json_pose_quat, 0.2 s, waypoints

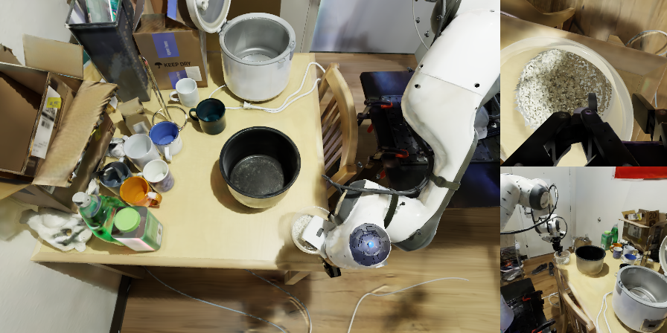R 473 416 50, 1 -16 -99, -15 98 -16, 36. Camera 677 568 887, -1 -45 -89, -100 4 0
{"arm": {"position": [0.473, 0.416, 0.050], "rotation": [0.002, 0.075, -0.994, 0.081], "gripper": 0.036}}

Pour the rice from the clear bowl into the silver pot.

{"arm": {"position": [0.477, 0.419, 0.031], "rotation": [-0.004, 0.075, -0.995, 0.071], "gripper": 0.009}}
